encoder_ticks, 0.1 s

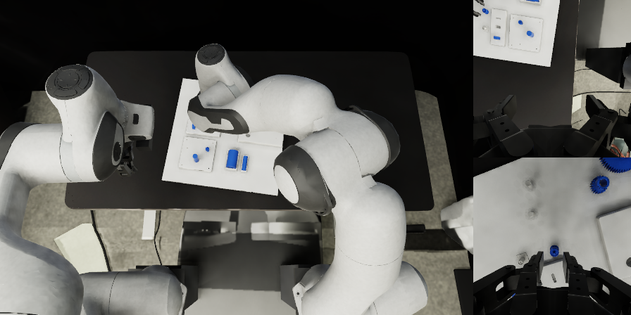R joints 16 36 14 -106 -13 141 21, 558 70 63, 0 0 -100, -47 -89 0, 26. L joints 1 -42 0 -153 0 112 45, 329 255 327, 0 -1 -100, -100 -2 0, 85. Camera 62 6 1108, 31 0 -95, 0 -100 0
2230,2458,2211,843,1898,3648,2286,26,2055,1575,2052,309,2044,3317,2565,85

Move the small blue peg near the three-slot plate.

2232,2457,2208,840,1896,3651,2291,25,2055,1575,2052,309,2044,3317,2565,85
